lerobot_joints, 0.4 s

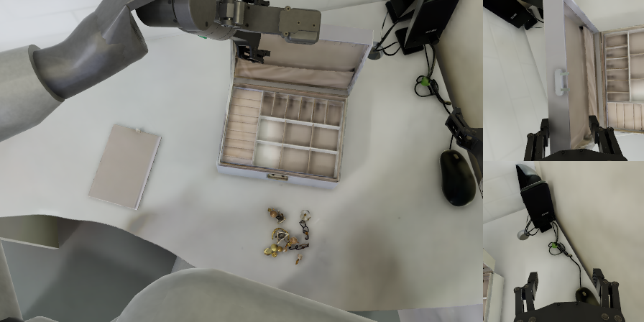R joints -7 20 0 -124 31 60 -11, 474 -234 226, 82 10 -57, 12 -99 -1, 72. L joints -52 46 56 -102 -1 49 -52, 509 126 219, 44 -33 -83, -90 -20 -39, 53. Camera 126 37 917, 23 8 -97, 32 -95 0
{"right_j1.pos": -7.0, "right_j2.pos": 19.9, "right_j3.pos": -0.2, "right_j4.pos": -124.3, "right_j5.pos": 30.5, "right_j6.pos": 60.4, "right_j7.pos": -11.4, "right_grip.pos": 100, "left_j1.pos": -52.0, "left_j2.pos": 46.2, "left_j3.pos": 56.1, "left_j4.pos": -102.4, "left_j5.pos": -0.9, "left_j6.pos": 49.4, "left_j7.pos": -52.3, "left_grip.pos": 74}

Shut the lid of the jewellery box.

{"right_j1.pos": -7.0, "right_j2.pos": 19.9, "right_j3.pos": -0.2, "right_j4.pos": -124.3, "right_j5.pos": 30.5, "right_j6.pos": 60.4, "right_j7.pos": -11.4, "right_grip.pos": 100, "left_j1.pos": -41.6, "left_j2.pos": 51.0, "left_j3.pos": 54.5, "left_j4.pos": -118.2, "left_j5.pos": 0.4, "left_j6.pos": 55.1, "left_j7.pos": -41.9, "left_grip.pos": 71}
